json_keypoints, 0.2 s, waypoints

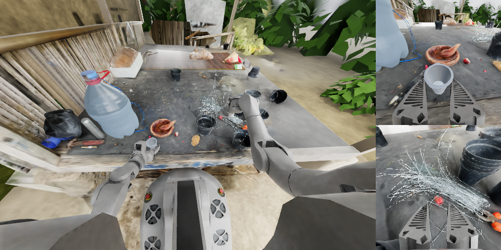R 674 -342 69, 56 -15 -82, -26 -97 0, 60. L 426 217 38, 78 -11 -61, -14 -99 1, 80. Base. Head -5 50. Camera 45 19 699, 65 -7 -76, -7 -100 3
{"right": {"points": [606.6, -324.7, 167.3, 684.1, -303.8, 69.5, 663.0, -381.2, 69.2]}, "left": {"points": [331.7, 230.4, 111.3, 418.7, 167.7, 37.9, 432.3, 266.6, 37.4]}, "base": [0.0, 0.0, 0.000], "head": [-0.080, 0.867]}

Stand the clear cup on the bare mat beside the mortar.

{"right": {"points": [611.8, -326.0, 159.9, 689.1, -304.9, 62.1, 668.3, -382.4, 61.7]}, "left": {"points": [332.4, 230.3, 111.6, 420.9, 179.3, 38.0, 431.3, 254.8, 37.6]}, "base": [-0.1, -0.2, 0.000], "head": [-0.080, 0.865]}
